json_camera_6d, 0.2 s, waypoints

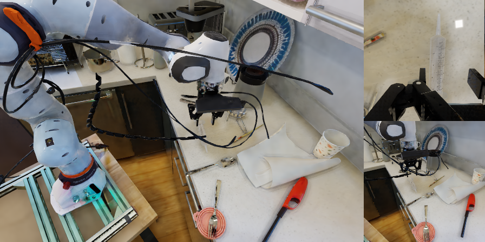R 92 7 767, 0 71 71, -99 7 -8, 59. Camera 658, 0 -71 -71
{"arm": {"position": [0.092, 0.007, 0.767], "rotation": [0.107, 0.704, -0.703, -0.994, 0.073, -0.078], "gripper": 0.059}}

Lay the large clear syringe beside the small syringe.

{"arm": {"position": [0.092, 0.013, 0.784], "rotation": [0.106, 0.705, -0.702, -0.994, 0.074, -0.077], "gripper": 0.060}}
